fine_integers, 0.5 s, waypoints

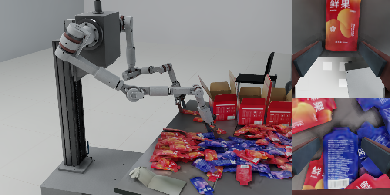R 747 -54 11, 35 15 -92, 51 -86 5, 78. L 526 284 14, 34 -4 -94, -14 -99 -1, 72. Base. Camera 773 -1813 868, -22 91 -34, 97 24 0
74674,-5448,1130,-29190,-8094,-5975,7758,52553,28447,1372,30687,-2244,5347,7177,0,0,0

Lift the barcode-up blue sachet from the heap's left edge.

74821,-5207,730,-29150,-8167,-6020,7820,52464,28428,1438,30576,-2254,5266,7192,0,0,-41
